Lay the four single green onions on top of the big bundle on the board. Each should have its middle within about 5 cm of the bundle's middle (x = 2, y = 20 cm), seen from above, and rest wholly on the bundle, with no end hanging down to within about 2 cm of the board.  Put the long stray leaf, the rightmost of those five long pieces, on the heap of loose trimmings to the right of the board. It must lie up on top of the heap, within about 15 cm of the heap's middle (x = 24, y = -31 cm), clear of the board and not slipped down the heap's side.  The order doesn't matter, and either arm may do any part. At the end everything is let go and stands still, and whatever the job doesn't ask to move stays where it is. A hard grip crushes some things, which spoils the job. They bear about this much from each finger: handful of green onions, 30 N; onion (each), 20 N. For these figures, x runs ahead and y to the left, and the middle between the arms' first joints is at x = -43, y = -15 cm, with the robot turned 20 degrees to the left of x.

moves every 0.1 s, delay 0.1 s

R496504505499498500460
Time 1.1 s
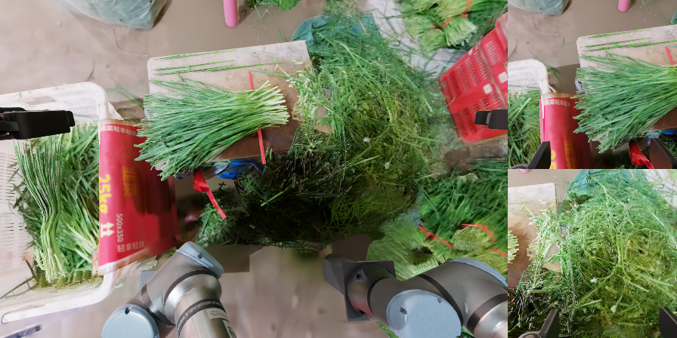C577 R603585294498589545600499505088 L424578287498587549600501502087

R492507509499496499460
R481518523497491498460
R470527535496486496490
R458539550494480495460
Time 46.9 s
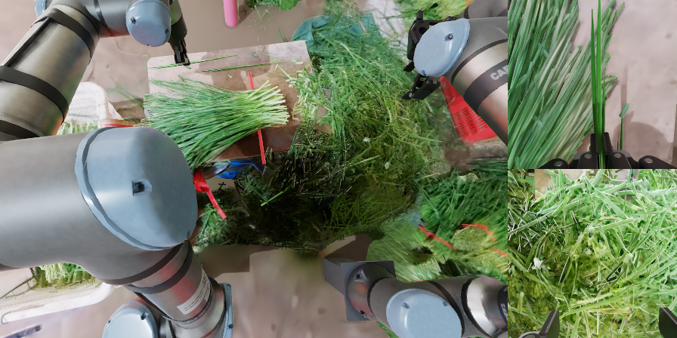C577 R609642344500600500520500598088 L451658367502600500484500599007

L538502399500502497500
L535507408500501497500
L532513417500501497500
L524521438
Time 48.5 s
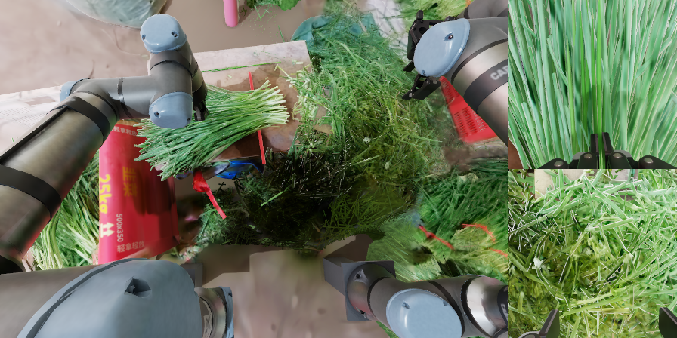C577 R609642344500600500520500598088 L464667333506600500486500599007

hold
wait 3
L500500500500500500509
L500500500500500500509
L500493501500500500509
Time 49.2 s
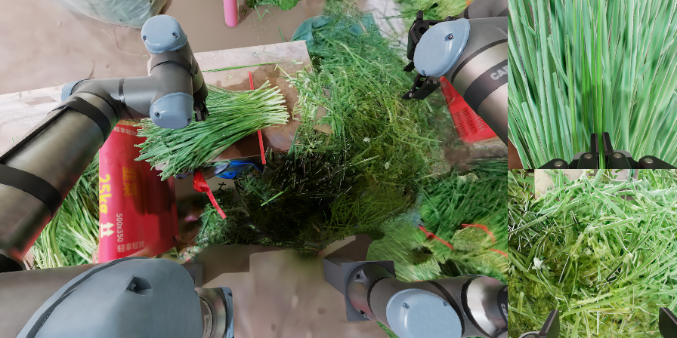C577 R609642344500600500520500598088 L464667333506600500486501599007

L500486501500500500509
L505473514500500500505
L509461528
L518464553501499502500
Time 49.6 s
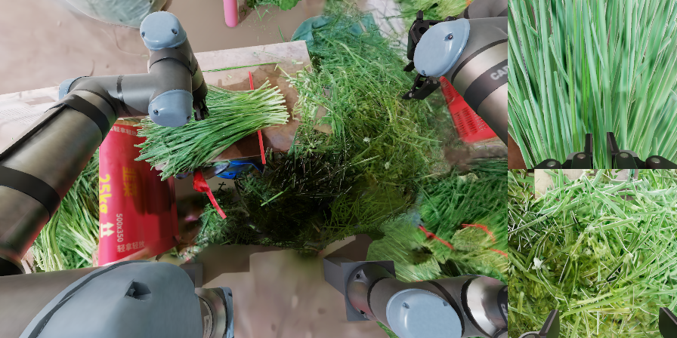C577 R609642344500600500520500598088 L465663334506600500486501599016

L525471574
L531480590500499503500
L535485600500499504500
L535489601499499504500
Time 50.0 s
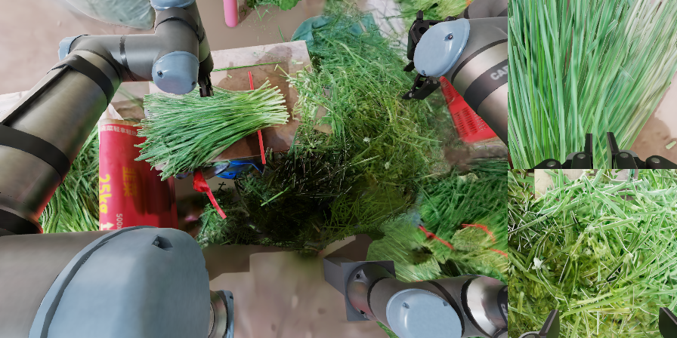C577 R609642344500600500520500598088 L471656352504600501485500599016

L535491599499499504500
L531493588499499503500
L528494577
L521496559
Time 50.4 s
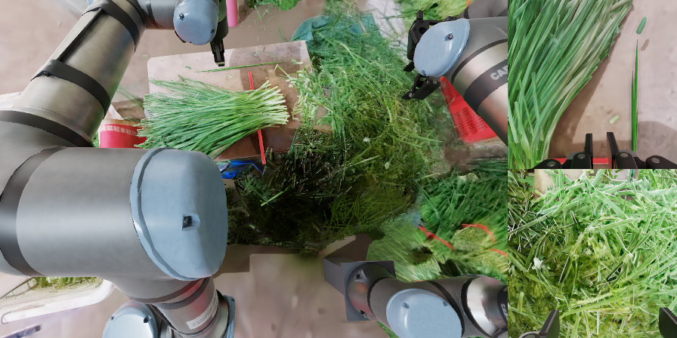C577 R609642344500600500520500598088 L479654376501600500484500599016

L516497544
L510498527
L506499516
L503500508
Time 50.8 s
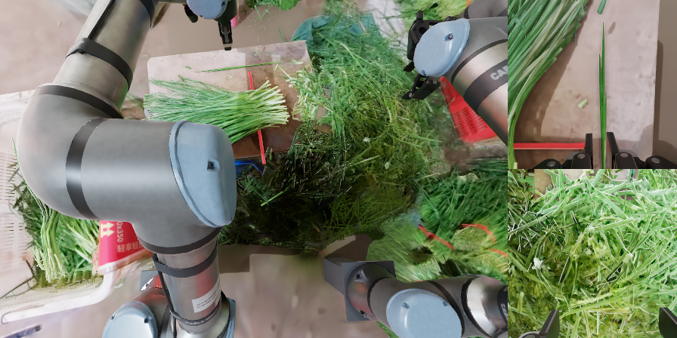C577 R609642344500600500520500598088 L482653385501600500484501599016

L501500504
L500500502
hold
hold
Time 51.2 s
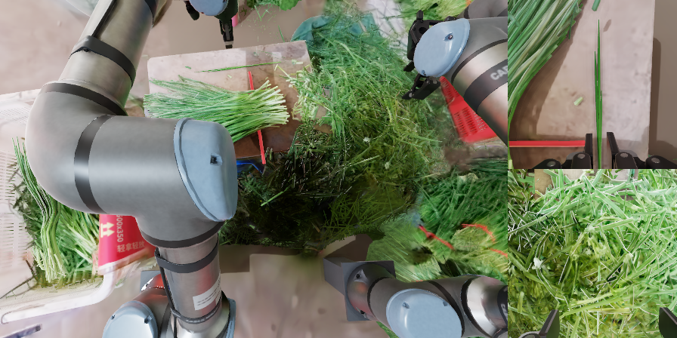C577 R609642344500600500520500598088 L482653386501600500484501599016

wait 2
L502507501500500501500
L505514502
L511533504500498501500
L517550507
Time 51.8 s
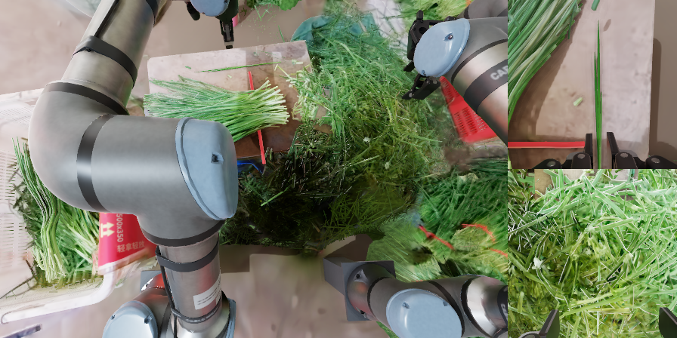C577 R609642344500600500520500598088 L483655387500600500484501599016

L517560506
L515566505500498500500
L511556503
L507546501
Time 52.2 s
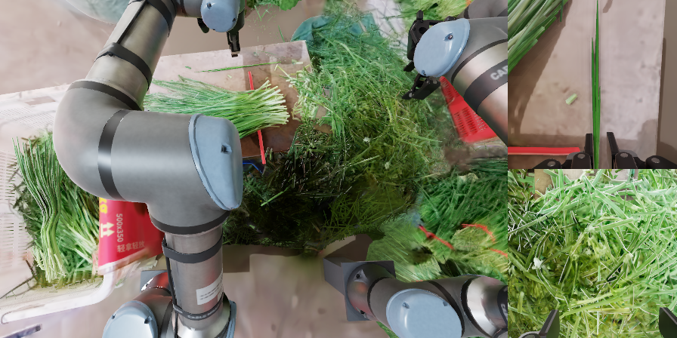C577 R609642344500600500520500598088 L487669389500600500482500598016

L504531500
L502519500
L501511500
L500506499
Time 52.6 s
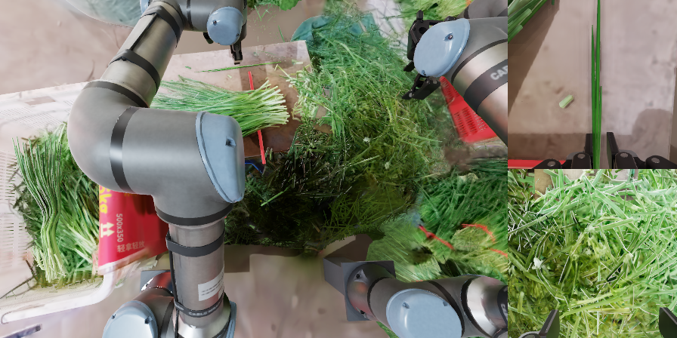C577 R609642344500600500520500598087 L488676389500600500482500598016

L500503499
L500502499
hold
hold
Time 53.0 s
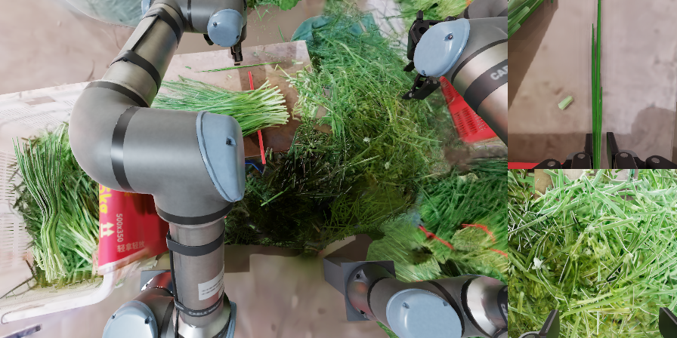C577 R609642344500600500520500598087 L488677389500600500482500598016

hold
L500505500
L500510500500499500500
L500514500
L500518499
L500516500
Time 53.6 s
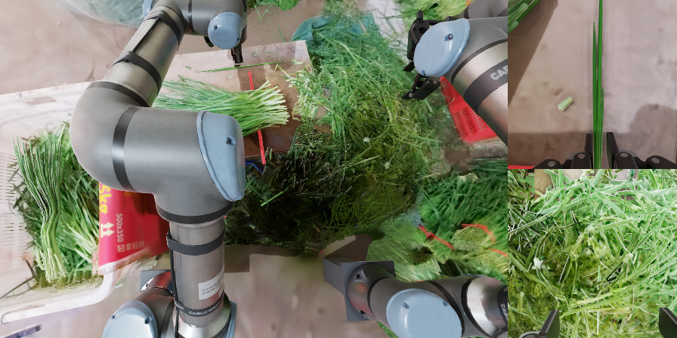C577 R609642344500600500520500598087 L488679389500600500481500598016

L500514500
L500509500
L500506500
L500503500
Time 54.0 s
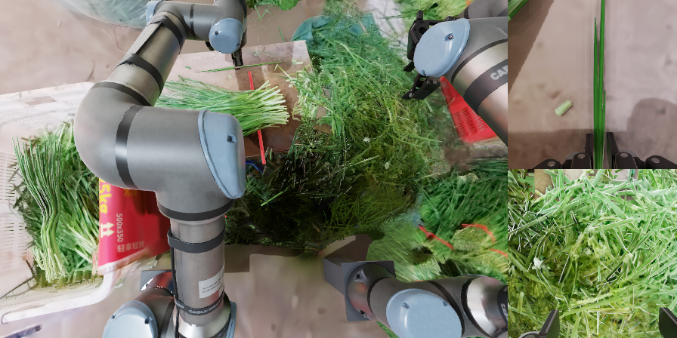C577 R609642344500600500520500598087 L488682388500600500481500598016

hold
hold
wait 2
L500500500500500500491
L500500500500500500491
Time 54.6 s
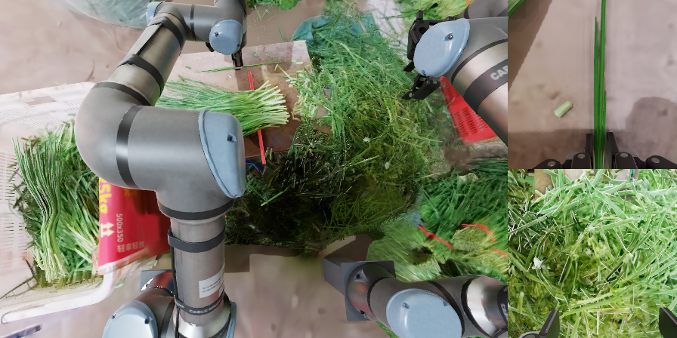C577 R609642344500600500520500598087 L488683388500600499481500598016

L500500500500500500491
hold
L500494500500500500495
L500488500
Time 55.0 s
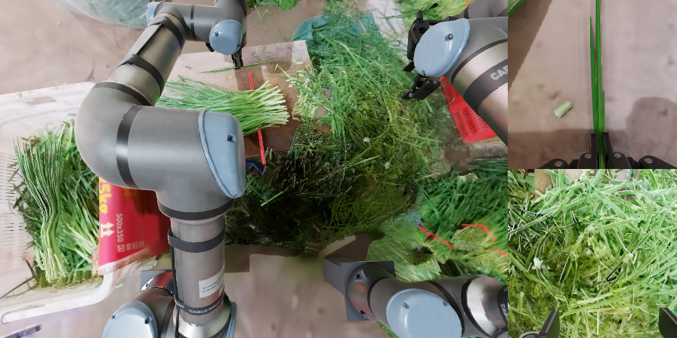C577 R609642344500600500520500598087 L488683388500600499481500598007

L500472500
L500455501
L498439497
L497429492
